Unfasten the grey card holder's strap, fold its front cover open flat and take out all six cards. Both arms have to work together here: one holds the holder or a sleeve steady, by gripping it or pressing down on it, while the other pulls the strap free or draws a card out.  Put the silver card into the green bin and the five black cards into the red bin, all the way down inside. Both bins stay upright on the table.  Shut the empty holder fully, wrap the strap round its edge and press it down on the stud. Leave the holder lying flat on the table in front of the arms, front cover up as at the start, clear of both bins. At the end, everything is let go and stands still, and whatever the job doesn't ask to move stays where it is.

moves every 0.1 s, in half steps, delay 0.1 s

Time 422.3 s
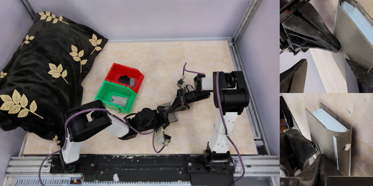C561 R528736355411545494545589502000 L528730351583542537461591484046

R502504497 L498530495497504505500
R502504497 L498530495497506505500
R502504497 L498530495497506505500
R502504497 L498530495497506505500
R502504497 L498530495497506505500
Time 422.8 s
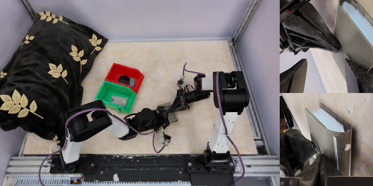C561 R528736355411545495545589502000 L528730351583541537462591484046

R502504497 L498530495496506507500
R502504497 L498530495496506507500
R502504497 L498530495496506507500
R502504497 L498530495496506507500
R502504497 L498530495496506507500
R502504497 L498530495496506507500
R502504497 L497500496496506507500
R502504497 L499470497496506507500
R502504497 L499458497496506507500
R501480498 L499448497497506505500
R502456501 L497438496
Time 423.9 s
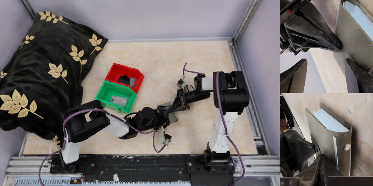C561 R528736355411545495545589501000 L528727351582543537460590483046

R502442501 L495456497
R502432501 L493474496498504503500
R501434503 L472478485498504503500
R498436512506500506500 L451474473498504503500
R515422522509500509540 L432462462
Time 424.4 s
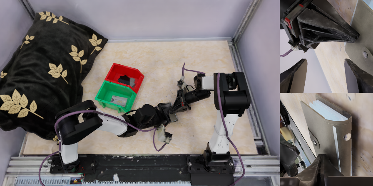C561 R529735353415551491552586499000 L527722350582543537460590483046

R535410531509502512540 L424460456
R548400533509502512533 L428468456
R559412530511504509500 L434484459497504505500
R549414518506504510500 L441496465496504507500
R527426508502502513500 L456506471495504509500
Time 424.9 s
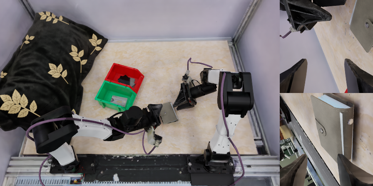C561 R537727357415552492552585502040 L515713345584540537463592485046

R519430506502502513500 L470512479495504509500
R517434510501502514500 L479516484495504509500
R519436515502504513500 L484520484495504509500
R518438517502506513500 L484518484496504507500
R515442515502508513500 L485516485496504507500
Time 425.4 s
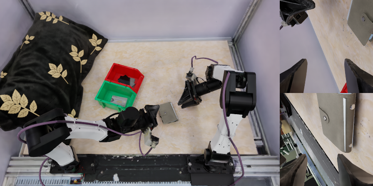C561 R541723357415552490552585504040 L513713344583542537461591484046

R513442514501508514500 L487512486497504505500
R514442517502508513500 L494504490
R513444518502508513500 L499500493
R507448516502508513500 L500502496
R504452514502508513500
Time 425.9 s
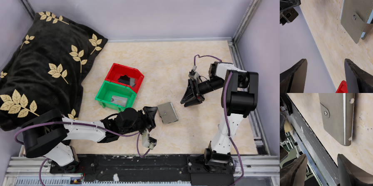C561 R544721358415552490552585504040 L511714343583544535459590483046

R500454512502508513500
R501454514502508513500
R500454516502508513500
R500454516502508513500
R498458515502508513500
